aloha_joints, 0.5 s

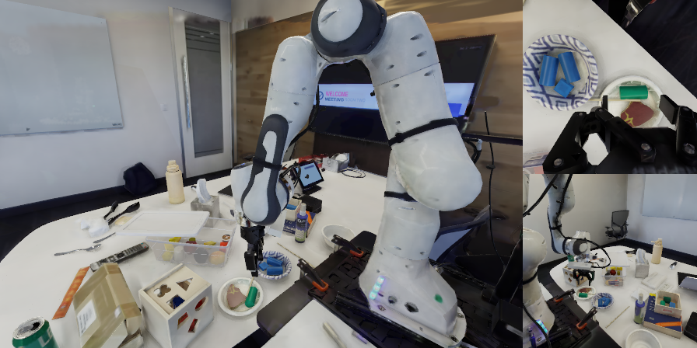R joints 29 24 -3 -150 4 165 -14, 334 156 125, -15 -8 -99, -58 81 3, 72. Camera -94 563 658, 68 -65 -34, -68 -73 3
[0.512, 0.423, -0.061, -2.620, 0.069, 2.872, -0.247, 0.82]

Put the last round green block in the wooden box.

[0.545, 0.420, -0.047, -2.616, 0.070, 2.895, -0.210, 0.87]
